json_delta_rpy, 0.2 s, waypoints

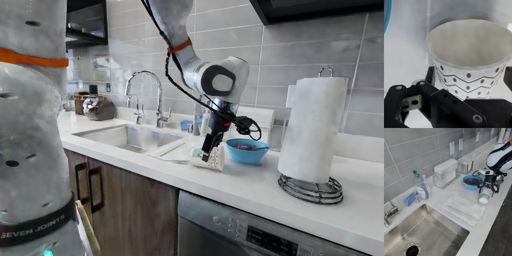R 485 33 210, -10 21 -97, -90 -44 0, 88. Camera 19 -429 460, 62 75 -21, 78 -63 3

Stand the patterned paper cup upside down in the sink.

{"arm": {"position": {"x": -3.1, "y": 5.4, "z": 2.2}, "rotation": {"roll": -4.3, "pitch": -2.0, "yaw": 0.1}}}
